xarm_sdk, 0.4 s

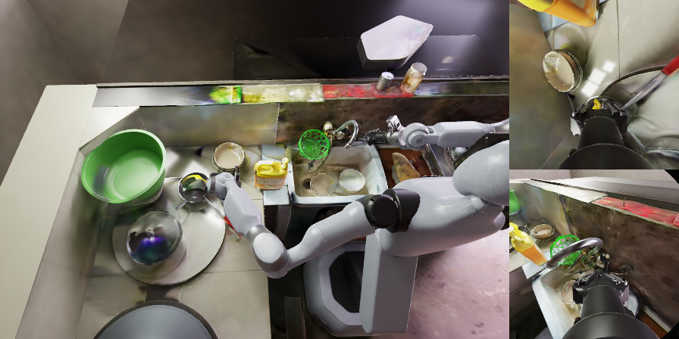R 490 85 356, 50 50 -71, 71 -71 1, 0. L 318 791 256, 47 32 -82, -88 15 -45, 29. Camera -320 594 1486, 50 -1 -87, -3 -100 0
right.set_servo_cartesian([489.6, 84.6, 355.9, 179.5, -45.0, 45.5])
right.set_gripper_position(0)
left.set_servo_cartesian([318.0, 791.3, 256.2, -151.3, 20.7, -88.5])
left.set_gripper_position(276)

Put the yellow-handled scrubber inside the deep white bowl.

right.set_servo_cartesian([489.7, 84.5, 356.0, 179.6, -45.0, 45.4])
left.set_servo_cartesian([324.0, 789.0, 258.6, -151.2, 20.6, -88.7])
left.set_gripper_position(0)
